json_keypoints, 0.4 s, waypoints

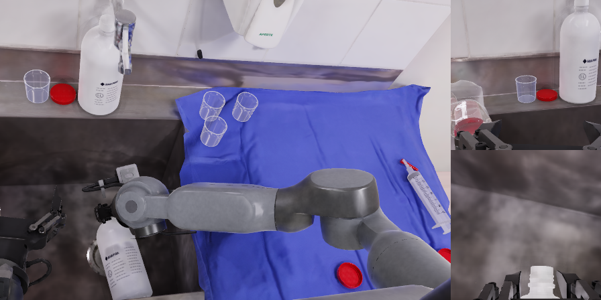R 528 56 67, 41 11 -91, 26 -96 0, 39. L 417 221 389, 95 -14 -27, -15 -99 -2, 89. Camera -3 185 1121, 52 -34 -78, -19 -94 28
{"right": {"points": [479.1, 42.5, 175.5, 520.2, 84.6, 66.8, 535.8, 27.5, 66.7]}, "left": {"points": [303.0, 237.8, 420.6, 408.9, 166.7, 387.3, 425.8, 274.7, 389.9]}}

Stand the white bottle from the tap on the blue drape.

{"right": {"points": [461.5, 29.9, 267.4, 510.2, 75.1, 163.0, 526.8, 16.9, 163.1]}}
